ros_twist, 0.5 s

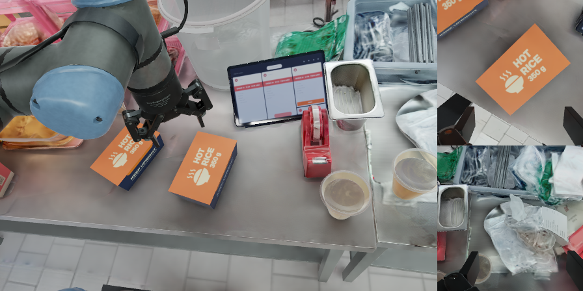R 367 -376 421, 49 -2 -87, -1 -100 2, 87. L 343 180 220, 1 6 -100, 52 -86 -4, 87. Camera 44 -42 689, 49 25 -84, 13 -97 -21

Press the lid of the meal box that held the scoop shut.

finished: true
